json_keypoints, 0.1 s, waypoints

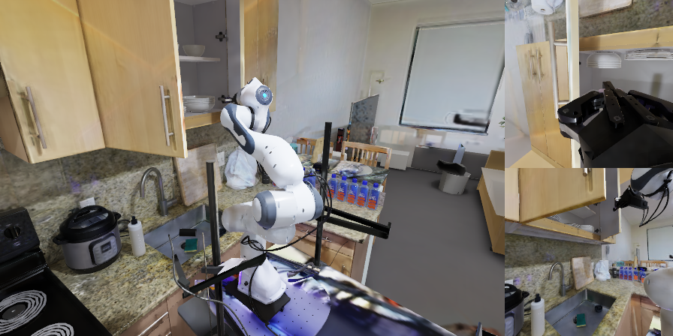R 298 -170 756, 91 -38 -14, 38 92 -1, 0. Camera -667 680 883, 66 -67 -34, -71 -70 0
{"arm": {"points": [188.6, -124.8, 772.8, 294.5, -179.6, 755.6, 302.1, -161.1, 755.4]}}

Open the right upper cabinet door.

{"arm": {"points": [225.8, -145.3, 767.2, 327.5, -207.1, 748.9, 336.4, -189.2, 749.0]}}
